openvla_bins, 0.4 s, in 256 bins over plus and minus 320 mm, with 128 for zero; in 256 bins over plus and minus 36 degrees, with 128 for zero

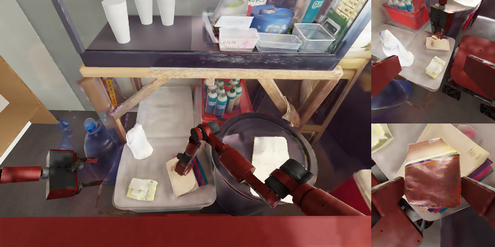R -6 224 907, -17 63 76, 49 -61 62, 80. L -338 180 666, 69 15 71, 43 70 -57, 92. Base. Camera 760, 0 -64 -77

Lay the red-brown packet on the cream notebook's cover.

124 142 139 140 133 114 108 128 128 128 128 128 128 255 128 128 128
